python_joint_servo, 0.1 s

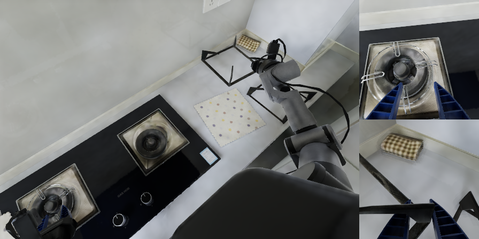R joints -14 -52 -24 -73 165 -52 125, 426 -747 70, 52 -66 -55, -79 -61 0, 27. L joints 4 58 3 -145 -149 -71 -128, 402 277 105, 77 -8 -63, -10 -100 1, 45. Camera 138 11 741, 39 -32 -87, -63 -77 0
right.servo_j([-0.237, -0.907, -0.419, -1.278, 2.875, -0.914, 2.185])
right.gripper.move(0.027)
left.servo_j([0.066, 1.013, 0.059, -2.535, -2.595, -1.238, -2.236])
left.gripper.move(0.045)

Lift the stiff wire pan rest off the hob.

right.servo_j([-0.283, -0.915, -0.411, -1.203, 2.921, -0.897, 2.207])
right.gripper.move(0.000)
left.servo_j([0.113, 1.012, 0.089, -2.540, -2.606, -1.235, -2.245])
left.gripper.move(0.046)
